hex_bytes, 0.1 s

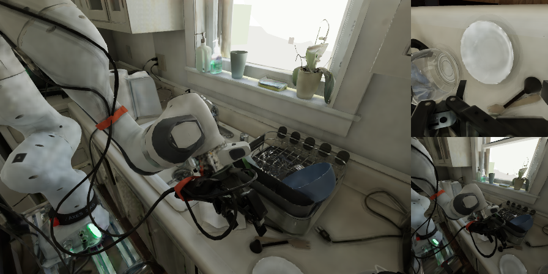R 101 441 275, 45 78 -44, -54 63 56, 84. Camera 575, 0 54 84, 100 0 0

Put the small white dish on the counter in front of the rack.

7FC7FF800800800800010
